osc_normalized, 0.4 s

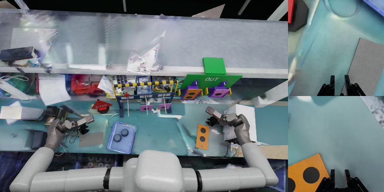R 378 -466 49, 21 27 -94, 81 -59 1, 21. L 292 469 64, 13 -25 -96, -89 -46 0, 21. Camera 77 54 1222, 39 -1 -92, 2 -100 2

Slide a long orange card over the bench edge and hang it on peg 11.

[-0.005, 0.030, -0.177, 0.002, 0.003, 0.002, 0.37, 0.000, 0.000, 0.000, 0.000, 0.000, 0.000, 0.37]
